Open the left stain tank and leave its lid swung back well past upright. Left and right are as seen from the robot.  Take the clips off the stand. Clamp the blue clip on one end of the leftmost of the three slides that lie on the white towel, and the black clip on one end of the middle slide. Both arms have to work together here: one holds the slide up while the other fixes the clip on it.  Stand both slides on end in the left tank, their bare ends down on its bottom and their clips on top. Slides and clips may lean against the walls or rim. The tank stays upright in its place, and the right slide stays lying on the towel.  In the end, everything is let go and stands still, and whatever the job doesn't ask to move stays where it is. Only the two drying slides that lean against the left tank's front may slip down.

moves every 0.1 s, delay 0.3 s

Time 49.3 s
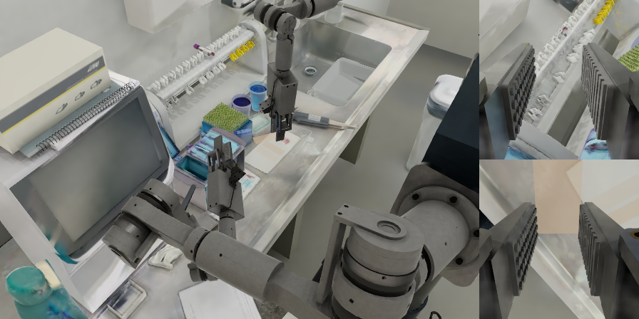C547 R526697455500600500464500593025e573613510 L490687440494483598556581517027e466635350

R497495496500489500500 L512501494499507510500
R497495495500489500500 L512501494499507509500
R497495496500489500500 L511500495499507509500
R497495496500489501500 L512501495499507510500
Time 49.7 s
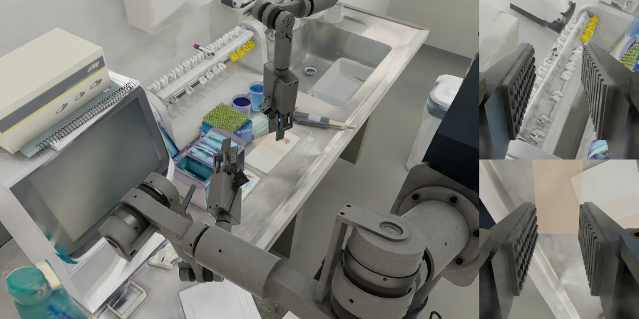C547 R525694453500600500445500584025e572611508 L496687437509484598542590511027e466632352

R497495496500489500500 L511500495499506510500
R498497498500494500500 L506500497500504505500
R498497497500495500500 L505500497500503505500
R498497497500492500500 L508501496499504507500
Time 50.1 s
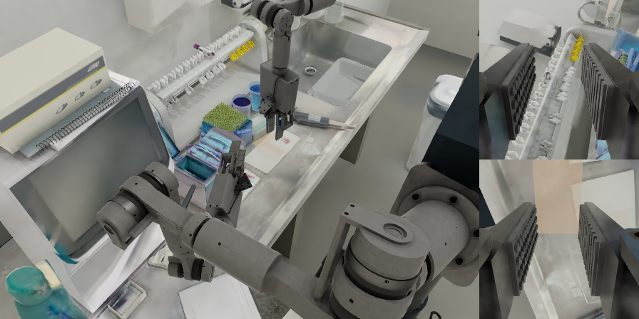C547 R524692451500600500431500573025e571610506 L501688434521488597529595505027e466628354

R498497497500492500500 L508500496499505506500
R498497498500493500500 L508500497500504506500
R498497498500495500500 L506500498500503505500
R499498498500495500500 L505500497499503504500
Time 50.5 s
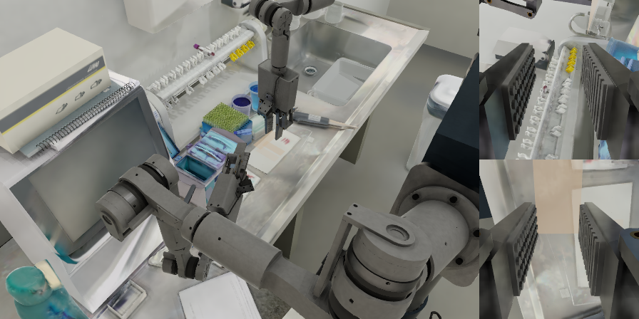C547 R523691450500600501424500565025e571609505 L504688433528491595522598503027e466625355

R499498498500495500500 L505500497500503504500
R499498498500496500500 L505500498500503504500
R498498498500496500500 L504501498499503504500
R499498499500496500500 L503500498500502503500
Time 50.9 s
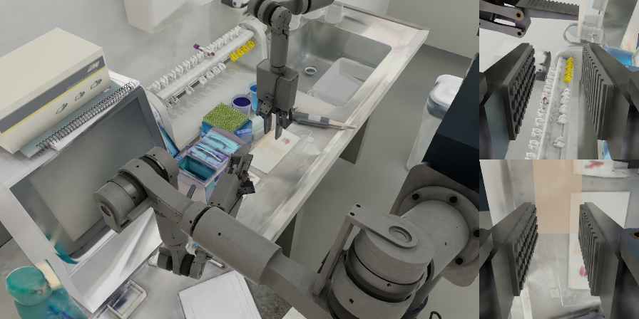C547 R523690450500600501420500560025e570609504 L506688432532493594515599502027e466622356

R499498499500497501500 L503500498500502503500
R499498499500497501500 L503500499500502503500
L502500500
R499499499500498500500 L502500499500501501500
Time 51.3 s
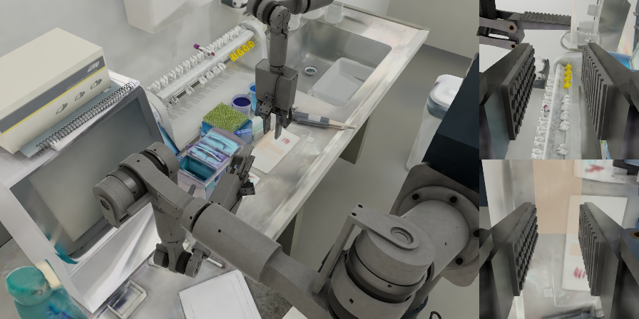C547 R522690449500600501416500555025e570608503 L507688431536495593510599501027e467620357

L503500499499502502500
R499499499500498500500 L502500499
R500499499500497500500 L502500499500501502500
R500499499 L502501499
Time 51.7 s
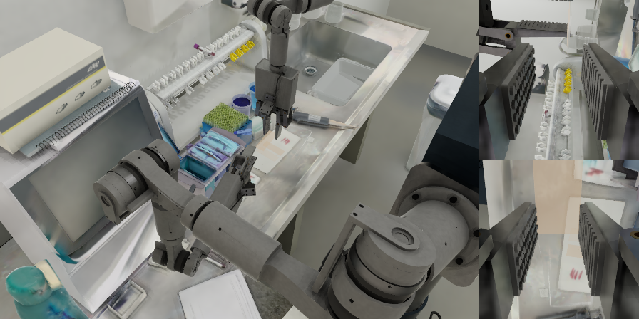C547 R522689449500600501414499552025e570608503 L509688430538496592507600501027e467619358

R499499499500498500500 L502500499500501502500
L502500499
R499499500500498500500 L502500499500501502500
R500499499 L502500499
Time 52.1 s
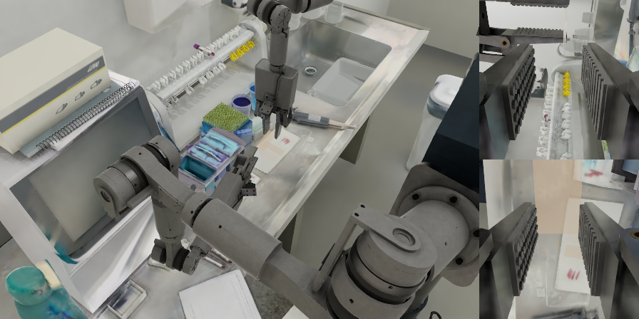C547 R522689449500600501413499549025e569608503 L510688430540498592504600501027e467618358

R500499499500499500500 L502500499500501501500
R499499499500498500500 L502500499500502502500
R499499499500498500500 L502500499
R500499499500498500500 L502500499500501501500
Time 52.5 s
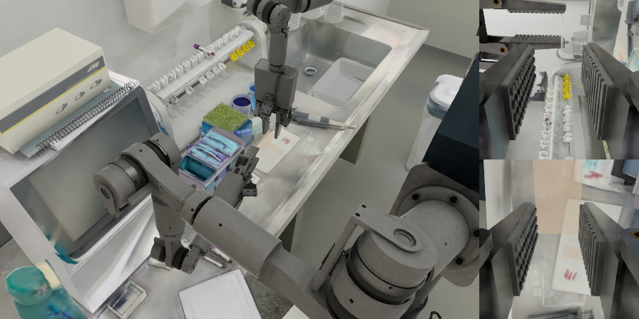C547 R522688448500600501411499547025e569607503 L510688430541499591502600500027e468617359

hold
hold
hold
hold
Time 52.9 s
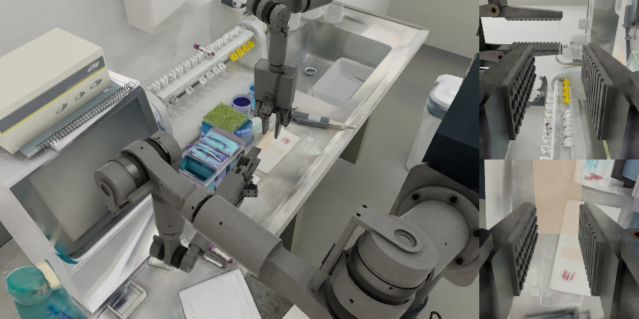C547 R522688448500600501410499545025e569607502 L511688429543500590500600500027e468616360

R500500500500499500505 L502499505
L505499510
L507499511
L508499511
L507499510
L505499509
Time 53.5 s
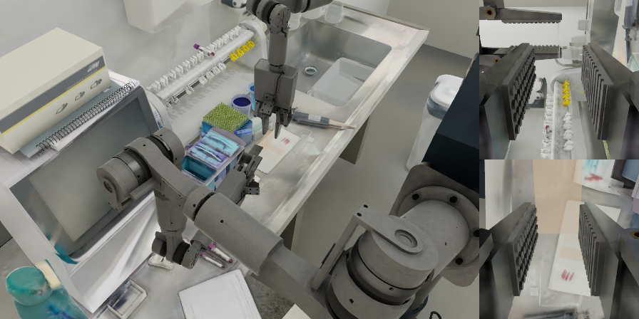C547 R522688448500600501410499544025e569607502 L513688431543500590499600500027e469616361

L504499508
L504500507
L502500504500500500495
L501499501500500500495
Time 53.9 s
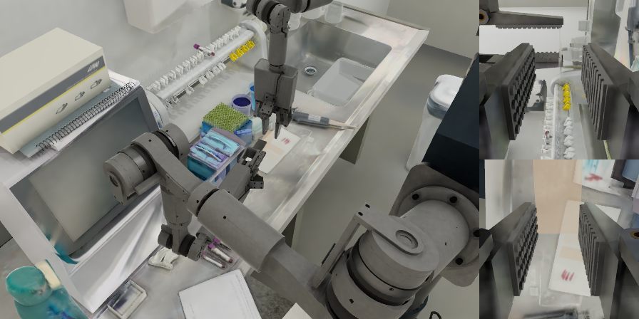C547 R522688448500600501410499544025e569607502 L515688436543500590499600500027e471616363

L500500500500500500490
L500500500500500500490
L500500500500500500490
L500500500500500500493
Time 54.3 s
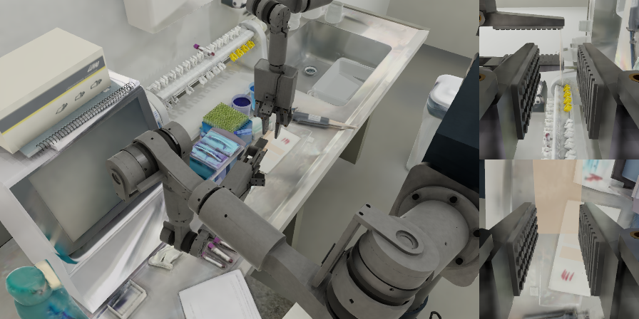C547 R522688448500600501410499544025e569607502 L516688437543500590499600500020e472615364

L500500500500500500495
L500500500500500500495
hold
hold
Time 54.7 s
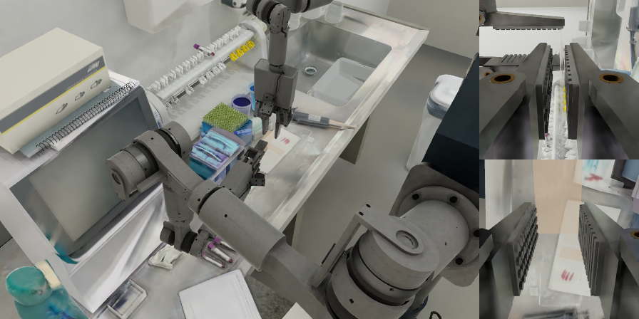C547 R522688448500600501410499544025e569607502 L516688437543500590499600500001e472615364

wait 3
R499500500500500500516
R500500501500500500516
R500500500500500500513
hold
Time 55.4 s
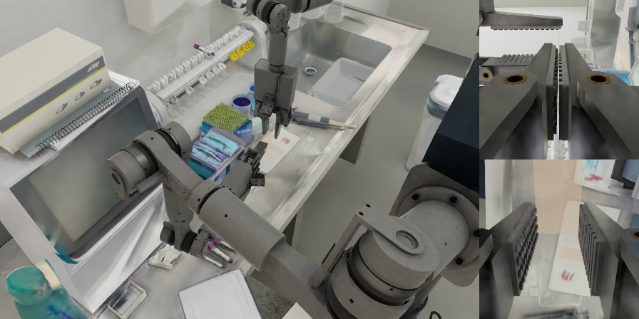C547 R522688448500600501410500544027e569607502 L516688437543500590499600500001e472615364

hold
hold
hold
R501494503
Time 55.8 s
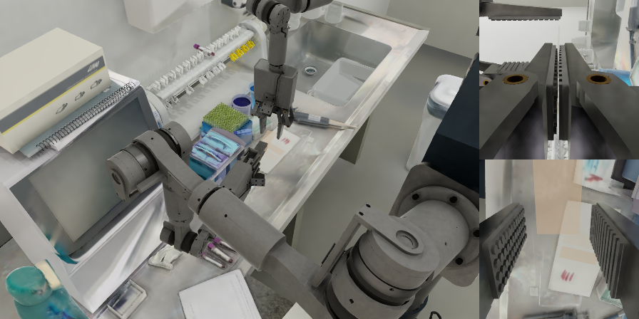C547 R522688448500600501410500544039e569607503 L516688437543500590499600500001e472615364

R503489505
R502490505
R501493507495505501515
R501495508490509501515
R500501510489512501510
R499505508488513502500
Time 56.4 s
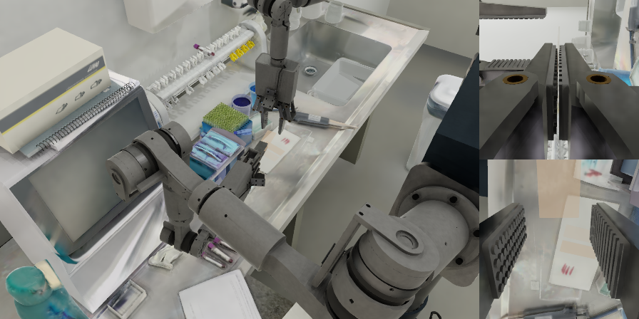C547 R523684449499600497411501545043e572607507 L516688437543500590499600500001e472615364

R500507507487512502500
R500507508487513502500
R499507508487513502500
R500508508487512501500
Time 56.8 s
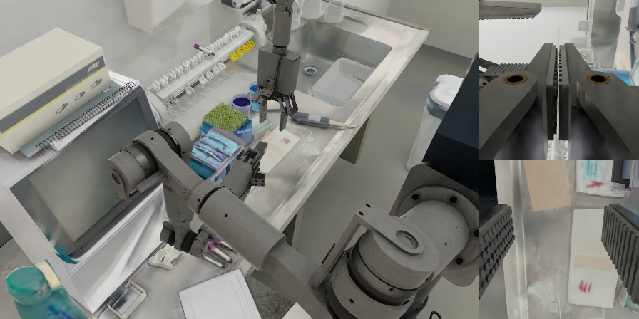C547 R522685452495598481419507558052e578611517 L516688437543500590499600500001e472615364

R500508507488513501500
R500507507488513501500
R500507508487512502500
R499508508487513502500
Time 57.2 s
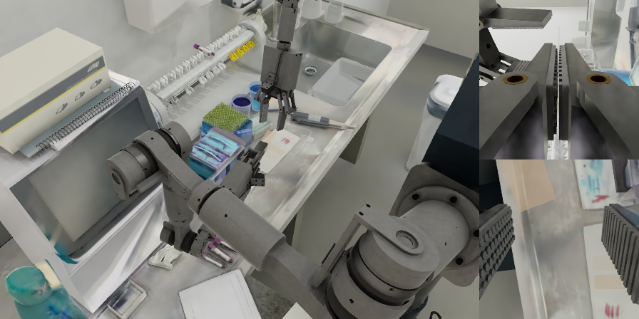C547 R521687454487592464431518570052e589619529 L516688437543500590499600500001e472615364

R500508508487513501500
R501508508488512501500
R501508508488512501500
R500508507487513501500
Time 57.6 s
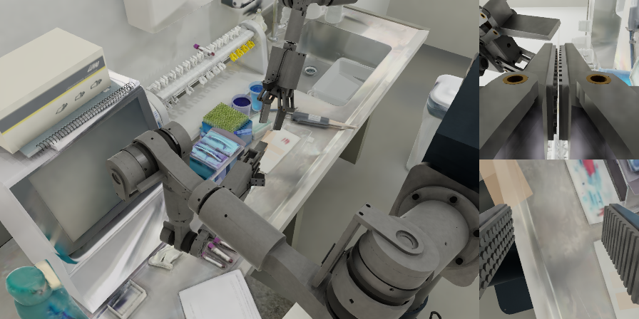C547 R521690456476583449445531577052e602628537 L516688437543500590499600500001e472615364

R500509507487513501500
R501508507487512502500
R501508507487513502500
R501509507487513501500
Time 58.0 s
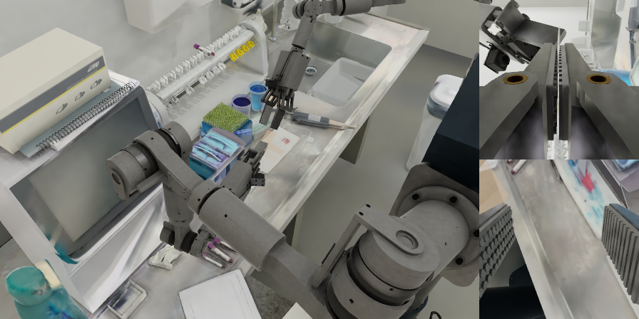C547 R520692459463571440459546579052e615637541 L516688437543500590499600500001e472615364

R501509507487512501500
R501508507488512501500
R501508507487512501500
R500508506487512501500
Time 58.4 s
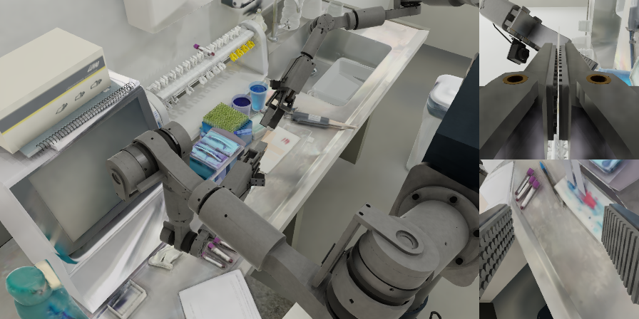C547 R519694462449557435473561575052e629647542 L516688437543500590499600500001e472615364

R500509506487513501500
R501508506487513502500
R501509506487512501500
R501509506487512501500
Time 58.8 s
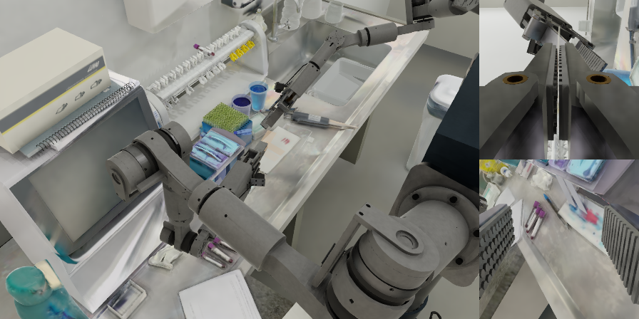C547 R518697465436543437485574566052e641658539 L516688437543500590499600500001e472615364

R499507506487513502500
R500507506487513502500
R500507505487512501500
R500507505488511501500
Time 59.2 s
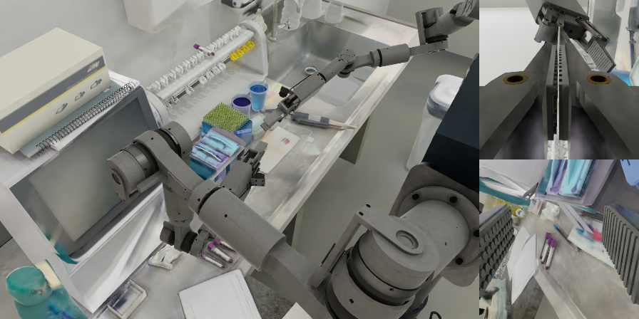C547 R517700468421527445494587550052e654672527 L516688437543500590499600500001e472615364

R500504503492507501500
R500504503492506501500
R499504505492508502500
R500505504492508501500
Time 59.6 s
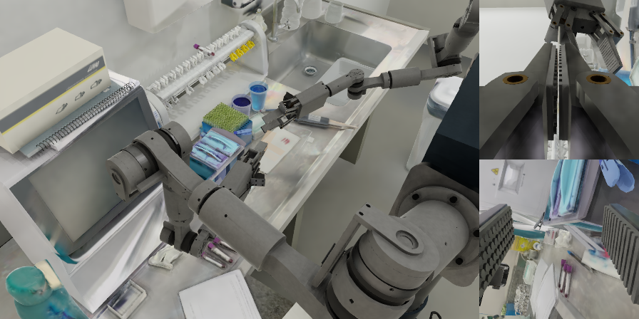C547 R517701470414517453499593536052e662682515 L516688437543500590499600500001e472615364

R500503502495505500500
R499503502496504501500
R499503503494505501500
R500503503493506500500
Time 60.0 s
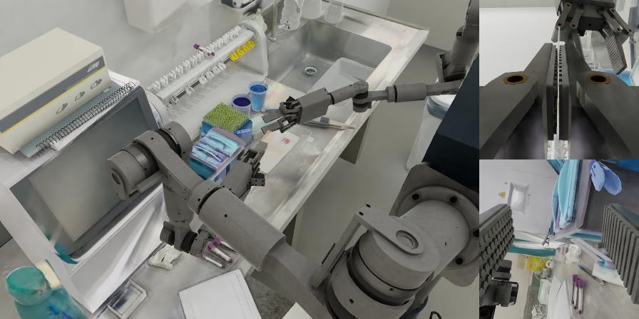C547 R517703471409511460500597526052e666689504 L516688437543500590499600500001e472615364

R500503502495505501500
R500502502496504501500
R500502502496504500500
R500502502496504500500
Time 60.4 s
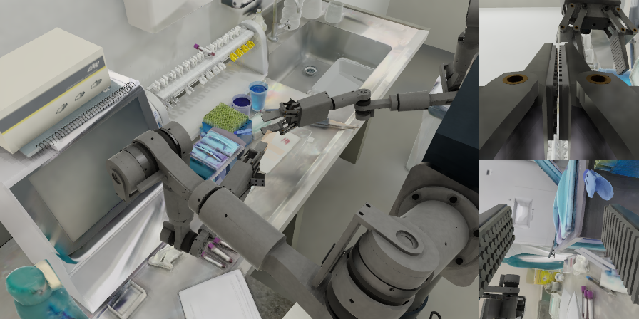C547 R516703473406506467500598518052e667692495 L516688437543500590499600500001e472615364

R499501502496504501500
R499502502497503501500
R500502502497503500500
R500502502497503500500
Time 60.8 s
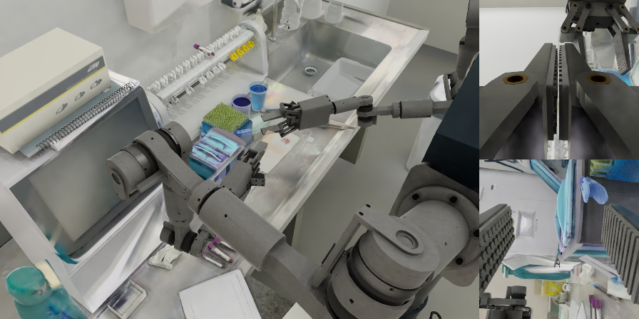C547 R516704474404504472501599512052e668694489 L516688437543500590499600500001e472615364

R500501501498502501500
R500501501497503501500
R500502502496503500500
R500502502497503500500
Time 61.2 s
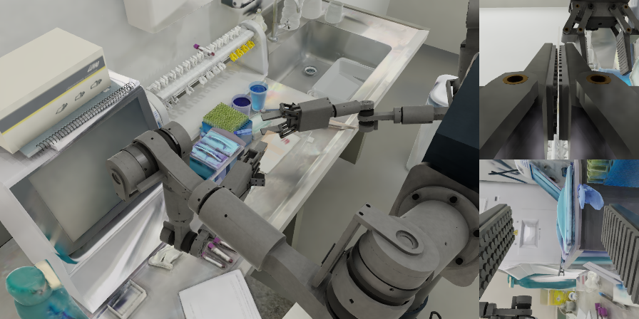C547 R516705475403502476501600508052e669696483 L516688437543500590499600500001e472615364

R499502502497503501500
R500501501498502500500
R500501501498502500500
R500501501497502501500
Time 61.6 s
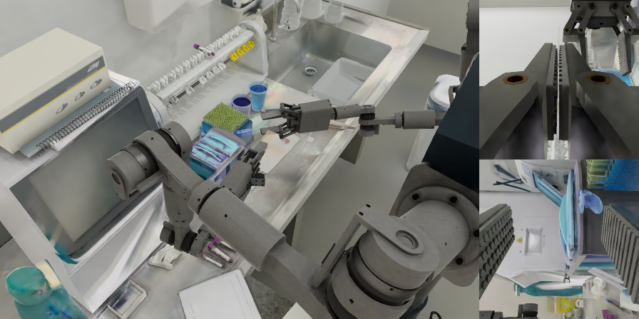C547 R516705475402501480500600503052e669697478 L516688437543500590499600500001e472615364

hold
hold
hold
hold
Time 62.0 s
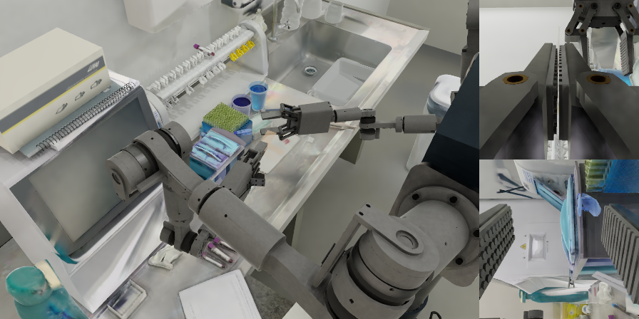C547 R516705476401499483499600500052e668698474 L516688437543500590499600500001e472615364

R495503499500500500495
R490506498500500500495
R490508498500501500495
R490509499500501500495
R492507499500500500495
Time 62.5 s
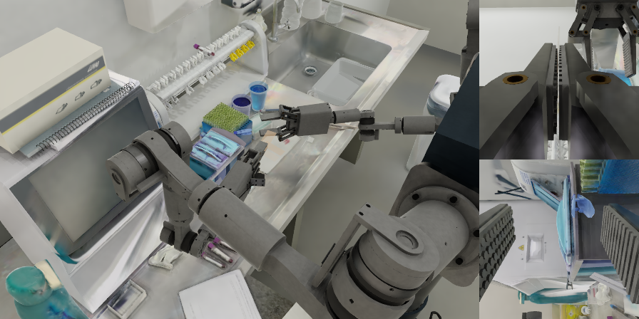C547 R515707476401500483500600499049e667698473 L516688437543500590499600500001e472615364

R492504499500500500495
R490503498500500500495
R489502498500500500495e490501505
R489501497500500500495e491500506
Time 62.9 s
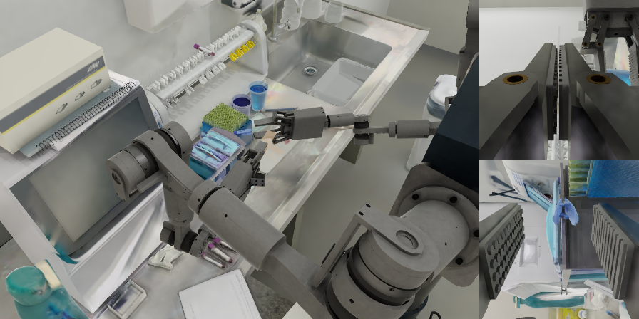C547 R511710475401500484500600500041e663699470 L516688437543500590499600500001e472615364

R490500497
R491499498
R495499499500500500495
R499500500500500500495
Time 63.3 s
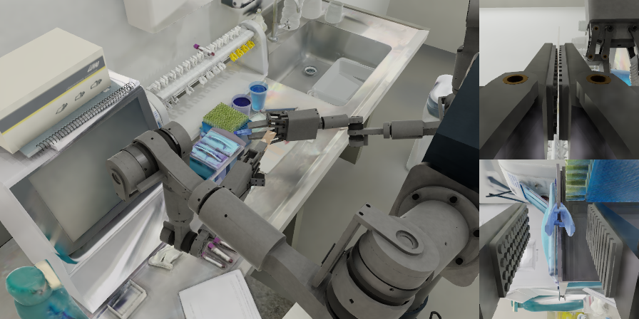C547 R506711475401500484500600500034e659699471 L516688437543500590499600500001e472615364

R500500500499500500495
R500500500499500500495
R500500500500500500495
R500500500500500500495
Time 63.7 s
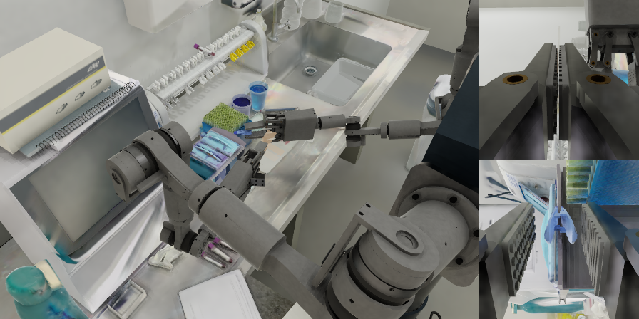C547 R505711474401500484500600500027e657699471 L516688437543500590499600500001e472615364

R500500500500500500495
R500500500500500500495
R500500500500500500495
R500500500500500500495
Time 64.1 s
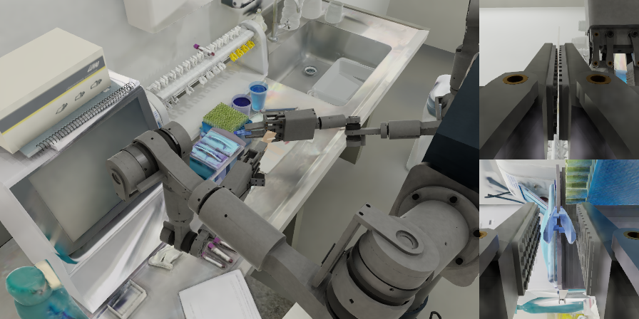C547 R505711474401500484500600500020e657699471 L516688437543500590499600500001e472615364

R500500500500500500495
hold
hold
hold
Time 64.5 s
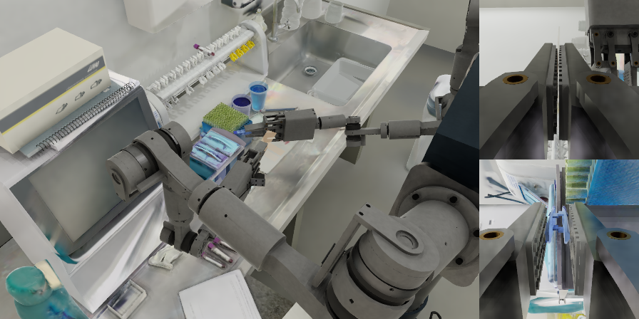C547 R505711474401500484500600500012e657699471 L516688437543500590499600500001e472615364

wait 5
R506500502
R511500504
R509501503
R509500503
R512498504
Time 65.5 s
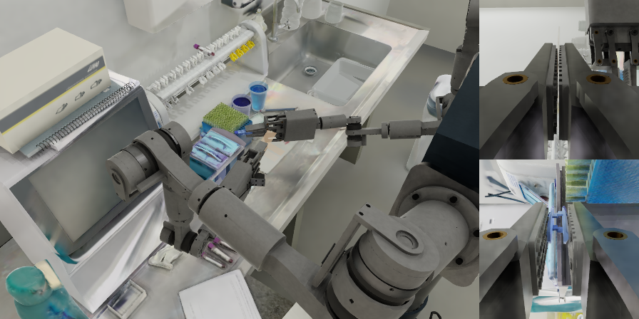C547 R506711474401500484500600500011e658699471 L516688437543500590499600500001e472615364

R513498504
R508500502
R506496499500499500500
R509491498500498500500
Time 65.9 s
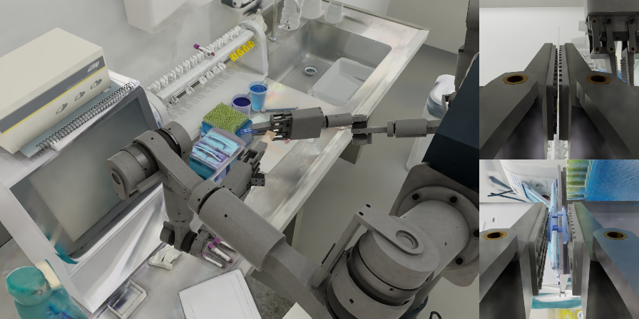C547 R511710476401500484500600500011e663699473 L516688437543500590499600500001e472615364

R510491498500497500500
R510491498
R510491499500498500500
R510491498500497500500e510495516
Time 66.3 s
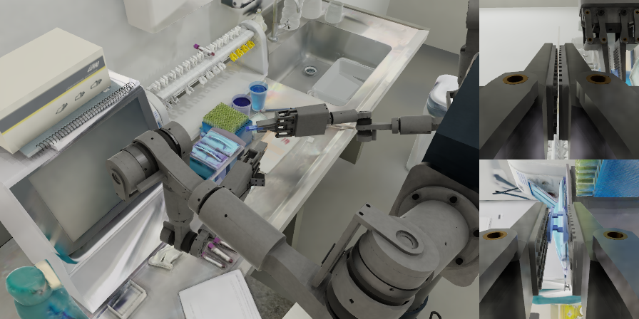C547 R514708476402500482500600500011e666698475 L516688437543500590499600500001e472615364

R507494499
R506495498500491500500
R508495497500484500500
R508495499502483500500
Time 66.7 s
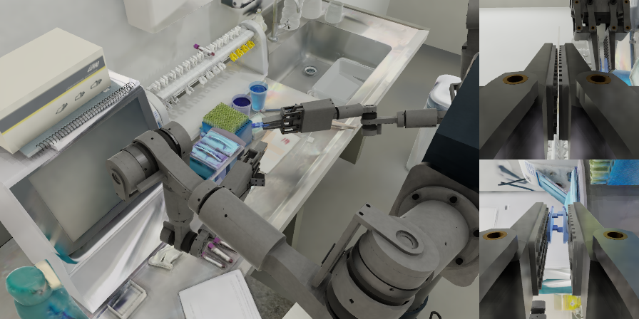C547 R518704475402499479499600500011e670695482 L516688437543500590499600500001e472615364

R508495498501482500500
R507495499501482500500
R507496500501483500500
R507495500501483500500e475487528
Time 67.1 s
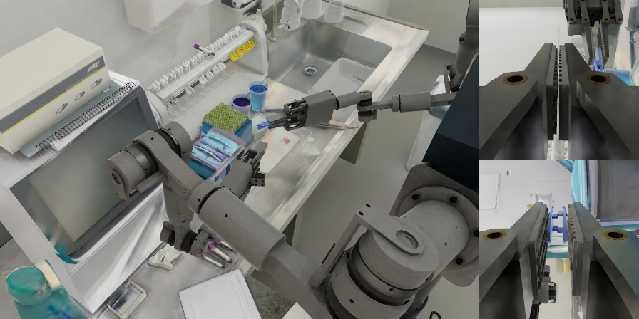C547 R522701473410499457499600499011e668691498 L516688437543500590499600500001e472615364

R507495499501483500500e472487524
R507494499500483500500
R507494499500483499500
R506494499501483500500
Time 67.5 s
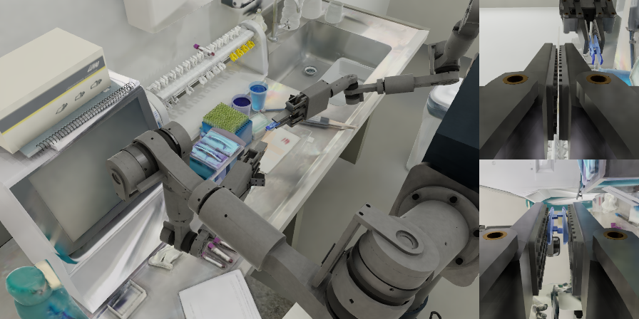C547 R526700471425499434500600500011e658684513 L516688437543500590499600500001e472615364

R506494499501483500500
R501491496500489500500
R497488494500495501500
R499489492500496500500
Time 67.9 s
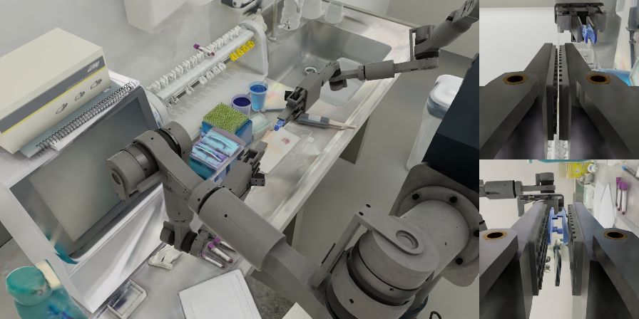C547 R530697471446500416500600499011e644678522 L516688437543500590499600500001e472615364

R499493495
R497492495
R496490494
R497489493
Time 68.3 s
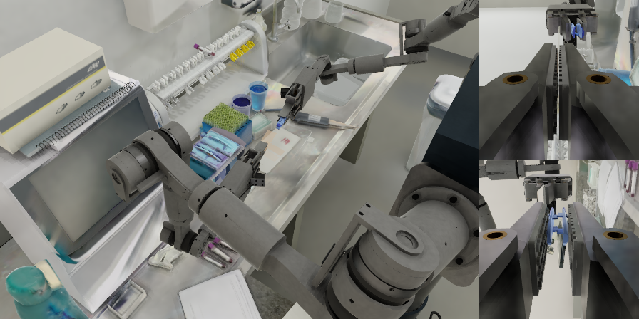C547 R530692468454500411500600500011e636674524 L516688437543500590499600500001e472615364

R498494496
R499495496
R498493495
R499496497
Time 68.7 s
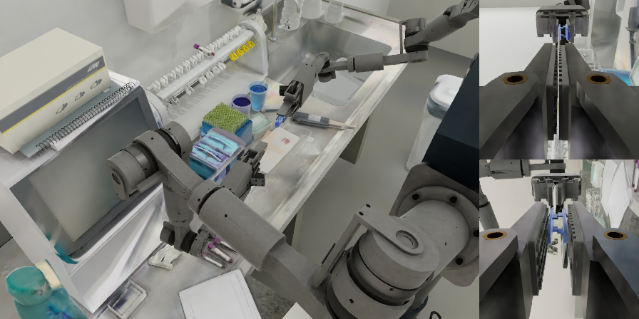C547 R529689466454500411500600499011e636674525 L516688437543500590499600500001e472615364

hold
hold
hold
R499501497
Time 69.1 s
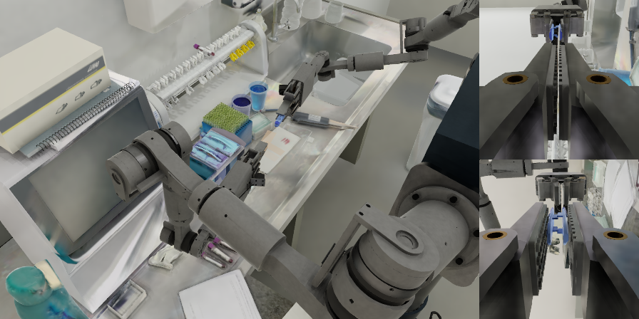C547 R528687464454500411500600500011e636674525 L516688437543500590499600500001e472615364

R497502494
R496502494
R496502494
R497501493
R498500493
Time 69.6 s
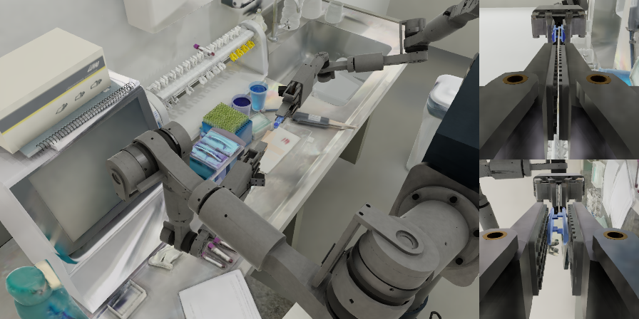C547 R527688463454500411500600500011e636674524 L516688437543500590499600500001e472615364

R498499493
R497499494
R498500496
R498500496
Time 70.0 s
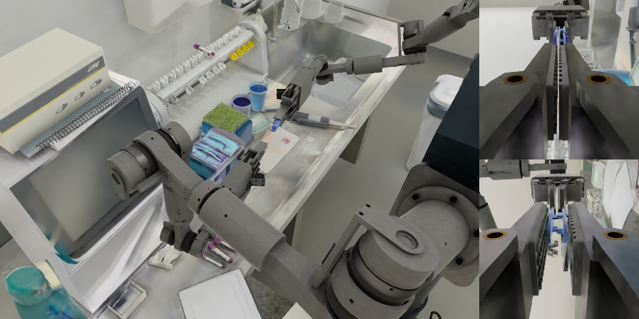C547 R526688460454500411500600500011e635675523 L516688437543500590499600500001e472615364

R498500496
R499500496
R498500496
R498500496
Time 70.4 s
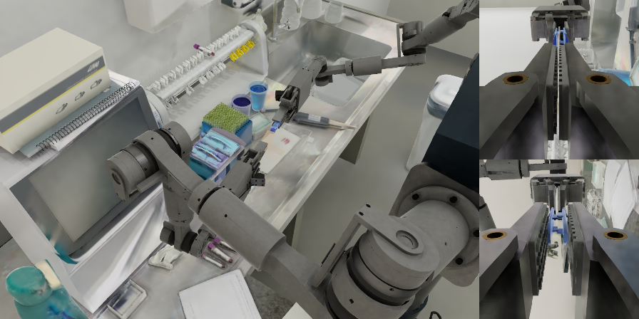C547 R525688458454500411500600500011e634675522 L516688437543500590499600500001e472615364

R499500497
R499500497
R498500498
R499500498
